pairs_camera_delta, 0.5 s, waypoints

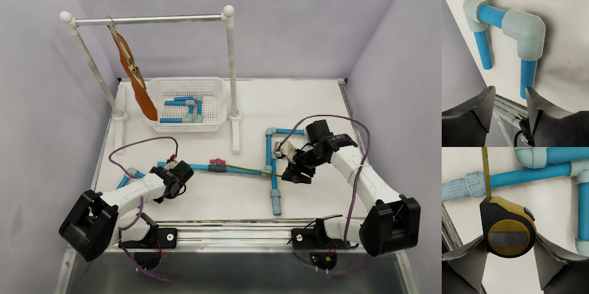R 269 97 923, -44 37 82, 21 -84 50, 54. L -282 164 948, -57 0 82, 67 57 47, 37. Camera 967, 0 -49 -87

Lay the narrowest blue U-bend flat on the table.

R: position x=+0 y=-1 z=+0 rotation rx=+0.1 ry=+0.5 rz=+0.1 grip=-24 | L: position x=-5 y=-19 z=-12 rotation rx=+3.6 ry=-0.5 rz=-21.0 grip=+14
